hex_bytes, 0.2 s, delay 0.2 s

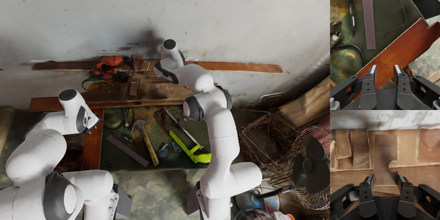R 29 1077 988, -3 94 34, 100 3 0, 41. L -383 1003 474, 0 100 1, -60 0 -80, 31. Camera 1196, 1 86 51, 100 -2 0

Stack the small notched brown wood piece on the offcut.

72E6F976E800800800FB4800800800800800800A24
